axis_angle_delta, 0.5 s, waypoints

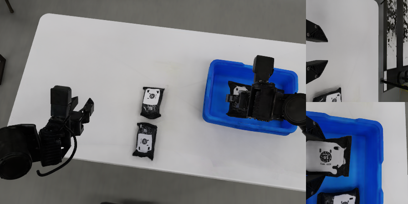R 510 -246 156, 34 0 -94, -1 -100 0, 63. L 411 268 209, 70 1 -71, 1 -100 0, 36. Camera 145 2 1110, 31 5 -95, 14 -99 0

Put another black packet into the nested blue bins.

right position: 4.8 -5.6 -8.3; rotation: -0.39 -0.28 -0.88 0.9; gripper: 2.2
left position: 0.0 0.0 0.0; rotation: 0.09 0.99 0.11 0.1; gripper: 3.6
